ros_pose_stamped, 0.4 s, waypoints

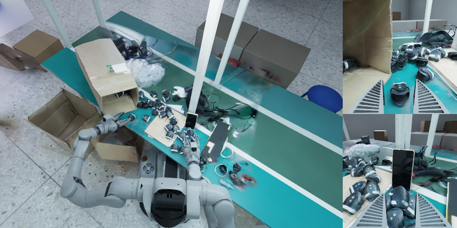R 416 -121 103, 90 3 -43, 3 -100 0, 63. L 567 356 83, 72 -57 -39, -63 -77 -3, 66. Camera -160 -4 1347, 52 2 -85, 6 -100 2
right_pose: {position: {x: 0.4157, y: -0.1211, z: 0.1030}, orientation: {x: -0.847, y: -0.015, z: -0.532, w: 0.007}}
right_gripper: {position: 0.0625}
left_pose: {position: {x: 0.5667, y: 0.3557, z: 0.0833}, orientation: {x: 0.783, y: -0.287, z: 0.524, w: 0.175}}
left_gripper: {position: 0.0664}

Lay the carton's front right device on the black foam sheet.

right_pose: {position: {x: 0.4626, y: -0.1200, z: 0.0591}, orientation: {x: -0.833, y: 0.000, z: -0.554, w: 0.001}}
right_gripper: {position: 0.0646}
left_pose: {position: {x: 0.5667, y: 0.3563, z: 0.0832}, orientation: {x: 0.783, y: -0.290, z: 0.523, w: 0.173}}
left_gripper: {position: 0.0679}
